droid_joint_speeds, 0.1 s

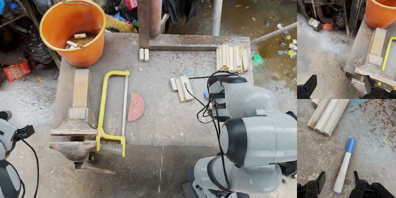R joints -17 -6 -1 -169 84 168 -122, 301 -429 53, 32 12 -94, 36 -93 0, 57. L joints 3 -64 7 -160 2 123 6, 344 355 397, 47 -2 -88, 1 -100 3, 90. Camera 3 -8 1372, 31 -10 -95, -30 -95 0

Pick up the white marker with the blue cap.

[0.00, 0.00, 0.00, 0.00, 0.00, 0.00, 0.00, 0.36, 0.00, 0.00, 0.00, 0.00, 0.00, 0.00, 0.00, 0.00]
